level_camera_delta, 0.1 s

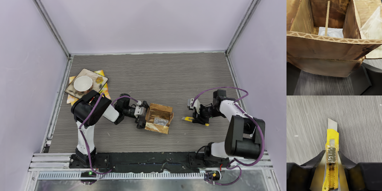R 254 913 385, -65 74 16, 24 1 97, 24. L 18 920 390, 96 18 -20, -22 11 -97, 81. Camera 956, -3 86 51, 100 3 0

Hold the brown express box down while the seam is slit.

R490509498500502510476 L500500500500500500490
